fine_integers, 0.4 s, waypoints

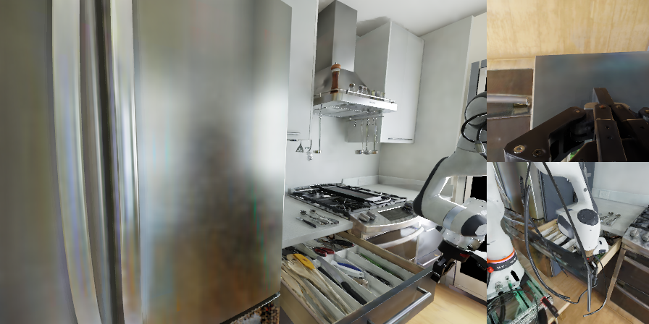R 305 -246 -67, 22 16 -96, -9 99 14, 0. Camera -52 720 450, 93 -35 -9, -35 -94 2
30450,-24612,-6730,-1093,28997,2182,0

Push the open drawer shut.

37090,-23638,-6990,-1205,27676,2786,0
